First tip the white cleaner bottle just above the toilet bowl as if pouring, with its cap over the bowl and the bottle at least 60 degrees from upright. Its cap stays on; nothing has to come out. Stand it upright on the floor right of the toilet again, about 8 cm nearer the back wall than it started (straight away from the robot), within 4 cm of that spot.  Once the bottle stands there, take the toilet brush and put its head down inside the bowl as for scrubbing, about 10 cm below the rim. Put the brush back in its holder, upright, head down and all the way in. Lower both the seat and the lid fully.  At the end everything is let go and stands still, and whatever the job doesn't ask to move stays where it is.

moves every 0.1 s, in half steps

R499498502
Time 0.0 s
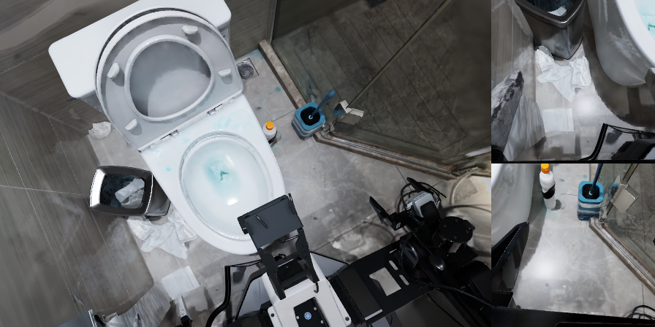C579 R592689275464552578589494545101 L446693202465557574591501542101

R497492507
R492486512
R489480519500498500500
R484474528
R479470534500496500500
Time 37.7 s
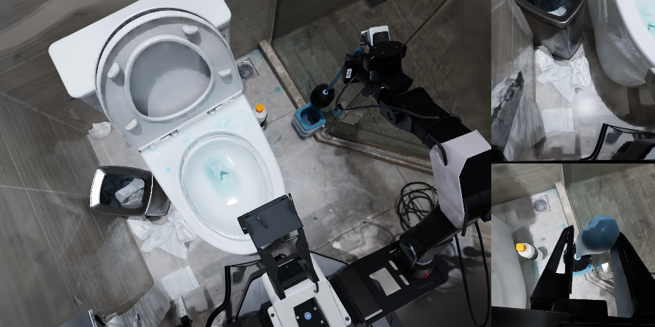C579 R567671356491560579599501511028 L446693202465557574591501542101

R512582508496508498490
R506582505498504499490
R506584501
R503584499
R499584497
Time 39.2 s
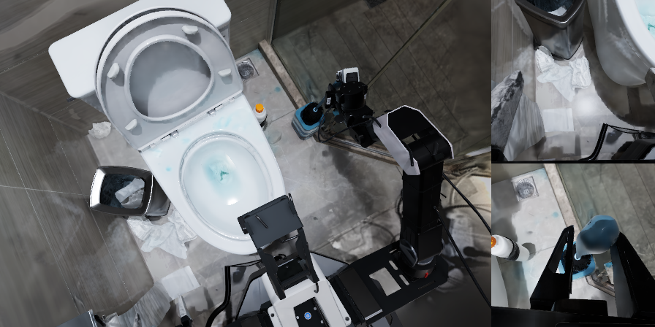C579 R569718358493560580600501508028 L446693202465557574591501542101

R501566494
R502556496
R501536498
R501528498
R501526498
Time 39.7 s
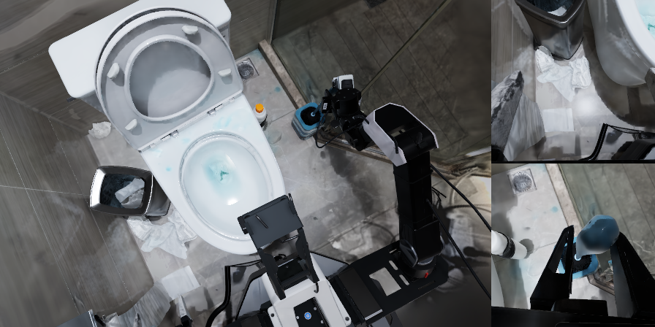C579 R569727357493561579600501508028 L446693202465557574591501542101

R501528498
R502528496
R502524496
R502522496
R502522496
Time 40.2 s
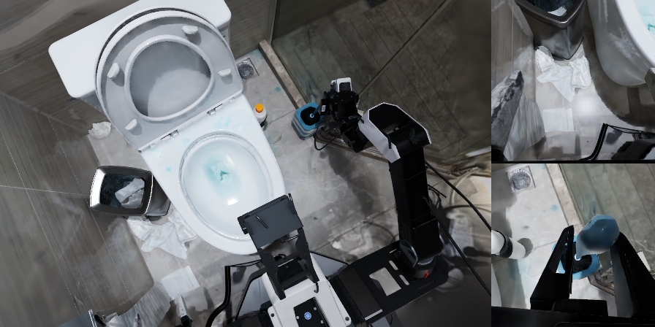C579 R569731357493560579600501508028 L446693202465557574591501542101

R502522496
R502516496498502499528
R502510496498502499528
R501506498498502499522
R501506498
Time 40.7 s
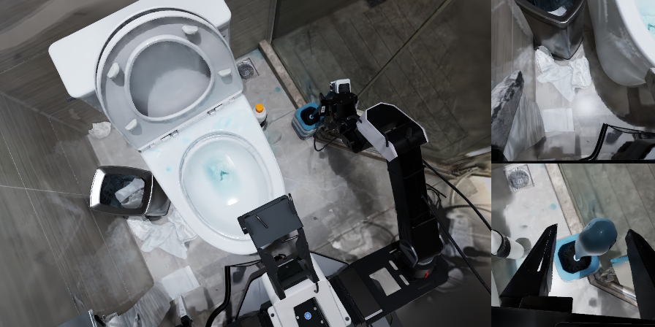C579 R569733357493561579600501508054 L446693202465557574591501542101

R499506497
R499506497
R499504497
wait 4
R500484487
R502466472
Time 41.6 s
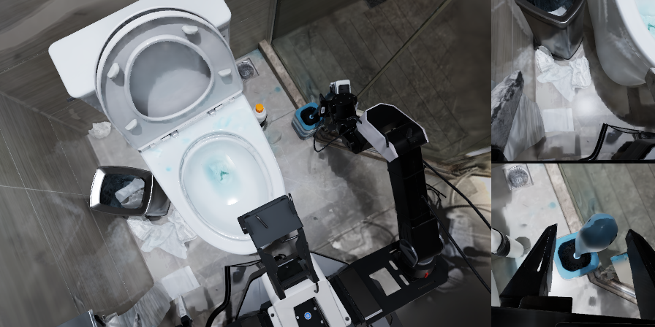C579 R569732356494561579600501507054 L446693202465557574591501542101

R502444459
R502432454
R502434454
R503438457
R501462474
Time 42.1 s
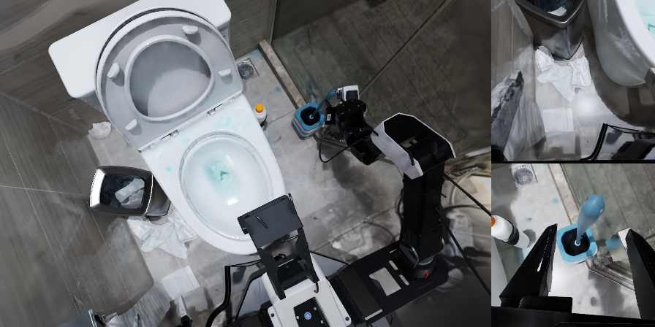C579 R570720346494561579600501507054 L446693202465557574591501542101

R500482491
R502496496
R502500496
hold
hold
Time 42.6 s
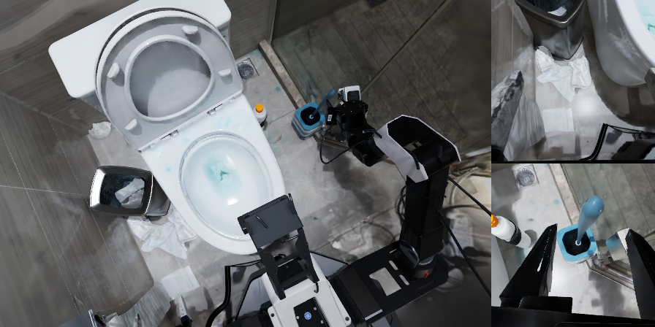C579 R570718345494561579600501507054 L446693202465557574591501542101

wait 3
L500496504
L499482515505502498500
L495464529508502497500
L495442547513506495500
L492424563518508495500
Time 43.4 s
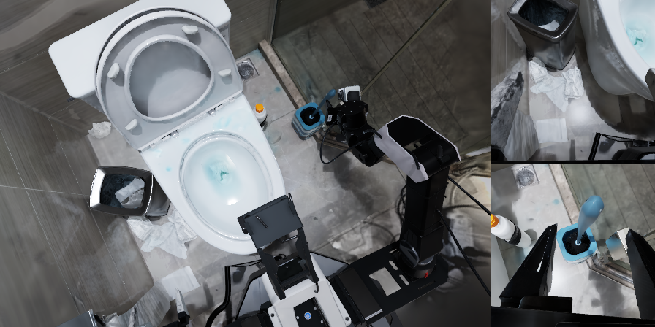C579 R570718345494561579600501507054 L446687207468554578592497539101

L488412576520508494500
L485402591523510493500
L479396603523512493500
L474392614526514492500
L470392621528516493500
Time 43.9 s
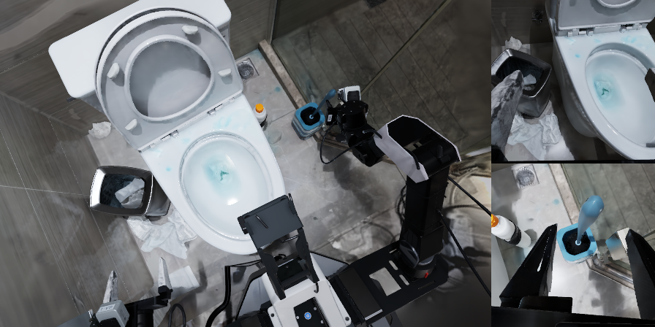C579 R570718345494561579600501507054 L442659233481535592595484526101

L471398630528520493500
L468406636528522493500
L455418634525518499500
L457430635525520499500
L457444630524522501500
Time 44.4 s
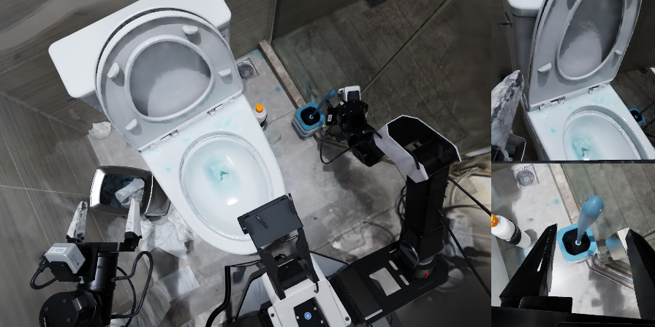C579 R570718345494561579600501507054 L435636265501511599597477501101

L458462624521524501500
L457478617521522503500
L457494608521522503500
L462508597518522504500
L464522585513520506500
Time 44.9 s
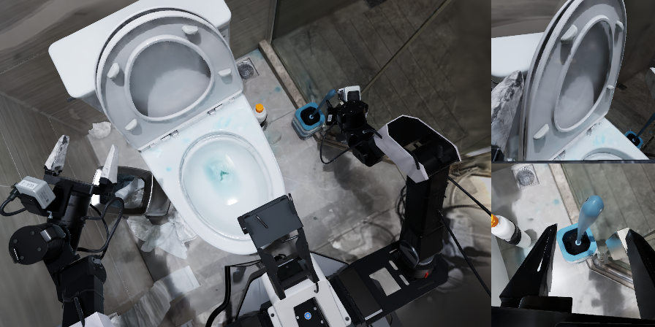C579 R570718345494561579600501507054 L427632291523493597595481476101

L468528571512520508500
L471532559512518508500
L477538549510516507500
L479540539506514505500
L483534530505512504500
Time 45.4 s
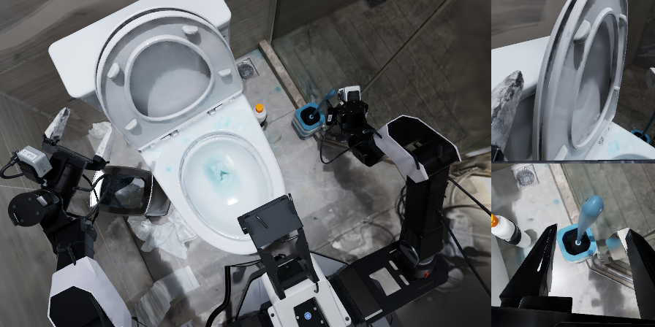C579 R570718345494561579600501507054 L422638303537487592592489461101

L488526521505508504500
L493516510503504504500
L496506505
hold
hold
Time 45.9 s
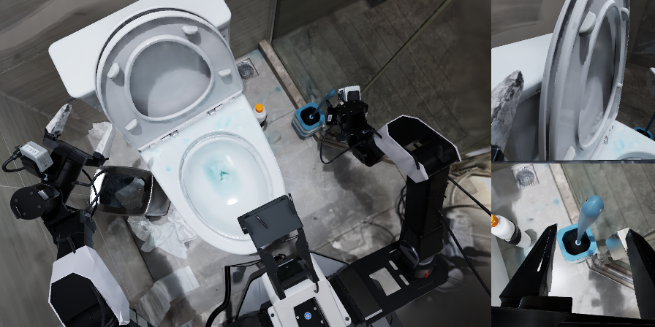C579 R570718345494561579600501507054 L421642306541486590590492458101

hold
hold
L507506521496500503500
L514510545494500504500
L523512558493500501493
L525512559493502501493
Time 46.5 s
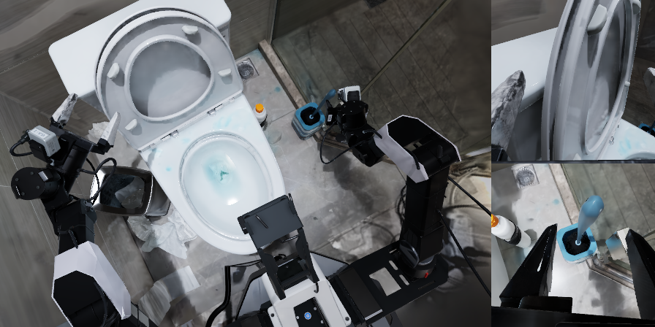C579 R570718345494561579600501507054 L423644314541491591591493459097

L527510560493502501492
L525510559495500502495
L524508552495502502495
L520508545
L522502510501504503483
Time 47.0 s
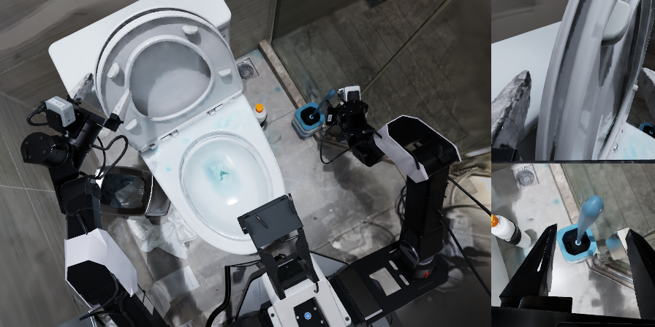C579 R570718345494561579600501507054 L428646326542496591591493458085

L527500477505508507484
L530494452507514512480
L536490440506522514486
L541492433506526516485
L544494432507526519490
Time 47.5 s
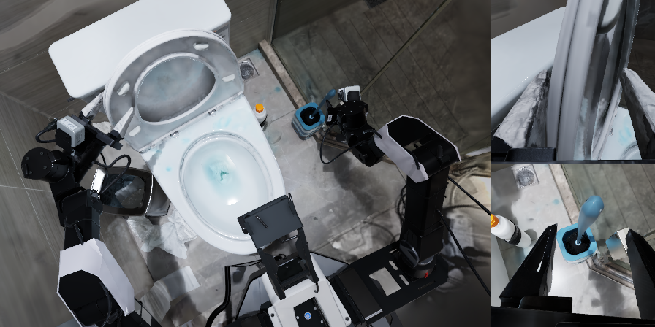C579 R570718345494561579600501507054 L434647314554498584584507447056

L546498433507528519489
L544502432506528520492
L542504436508522520493
L540506440510514516500
L540510440513510515500
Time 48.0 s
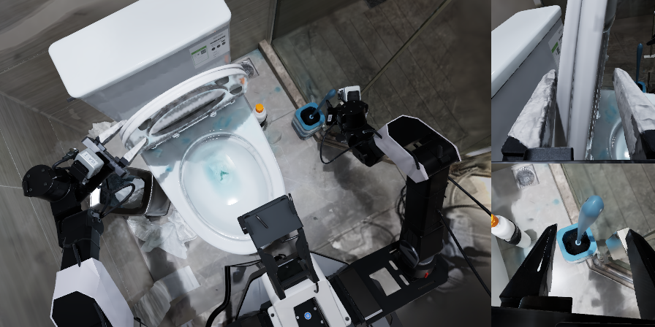C579 R570718345494561579600501507054 L443649299567502574571527435045

L541514438514510513500
L542518436515510514500
L541522438515508514500
L540526440515508516500
L538528440515508516500
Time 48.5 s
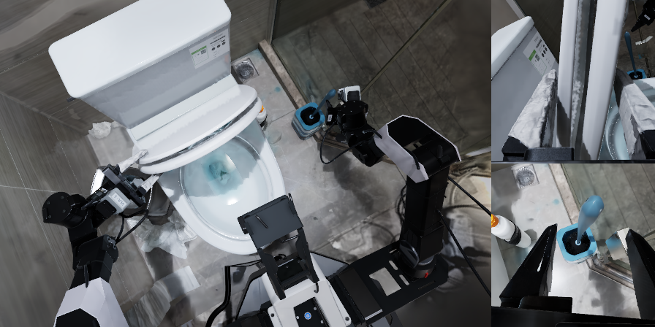C579 R570718345494561579600501507054 L452655284572503569560546435045

L537530442513506515495
L536532444515506516495
L535534446515506516500
L534536448516504517500
L531536449516506517500
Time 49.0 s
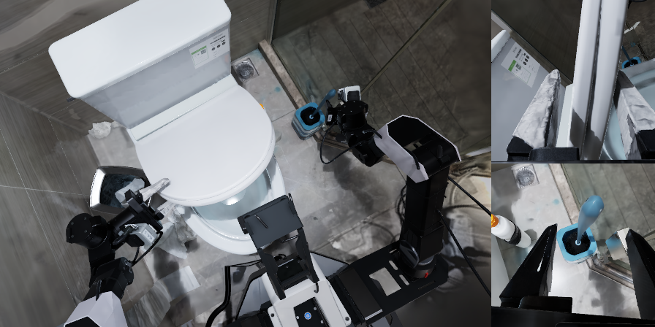C579 R570718345494561579600501507054 L460665271576505565548563439041

L531538450517508515500
L529540454517508515500
L531542455519508516500
L529546458517508515500
L529548458517508515500
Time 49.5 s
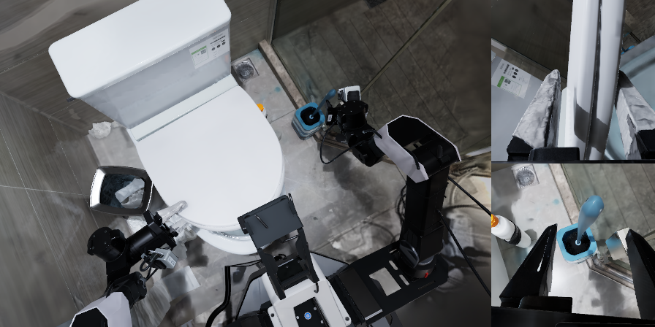C579 R570718345494561579600501507054 L467678260579507561534578447040

L527550462516508517500
L526552464516508517500
L524554465515508514500
L523556467515508514500
L522558468515508516500
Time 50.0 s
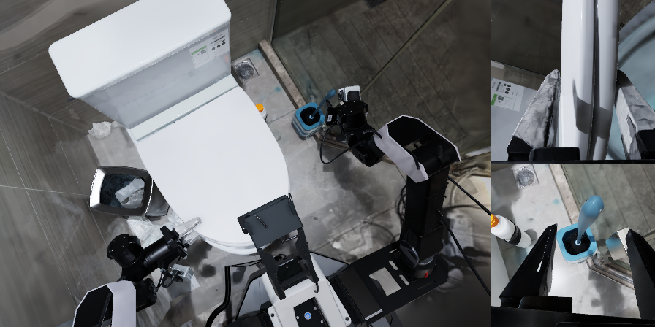C579 R570718345494561579600501507054 L473693251581511557517589458040

L520558472515508516500
L518558476517510515500
L518560477517510515500
L517560479515510514500
L515562483515508514500
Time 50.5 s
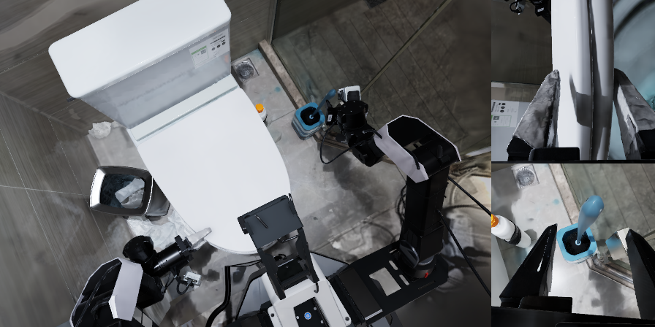C579 R570718345494561579600501507054 L476709245583517554500595470040

L514562485515508514500
L513562486515508514500
L509548491513508511500
L507538495511506510500
L488514488505498504500
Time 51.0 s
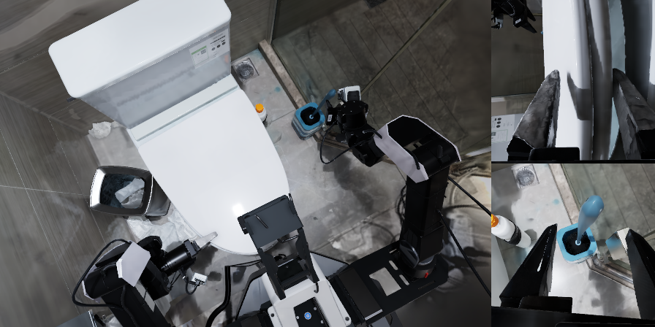C579 R570718345494561579600501507054 L478724242583522552487597479040

L468498478500490500500
L450490469498482499500
L440490467496480498500
L451466472493482497517
L463450480486482498518
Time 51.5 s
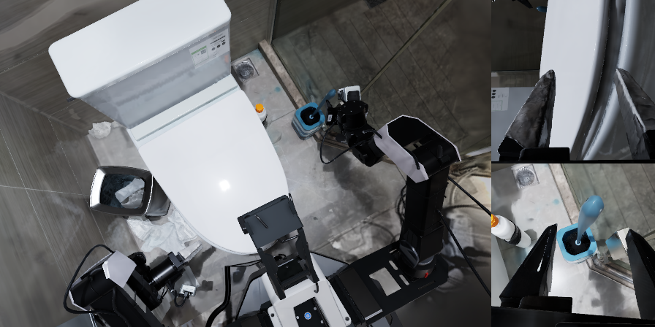C579 R570718345494561579600501507054 L467720236575524561493596471052

L482422491489486495531
L493412497489490495523
L500442500496496498512
L498476504
hold
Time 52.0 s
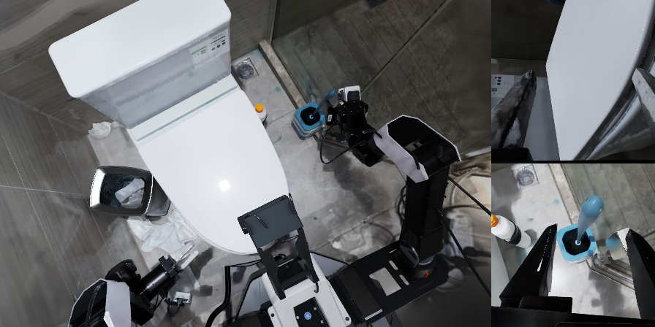C579 R570718345494561579600501507054 L465708235573525564498594465079

hold
hold
hold
hold
hold
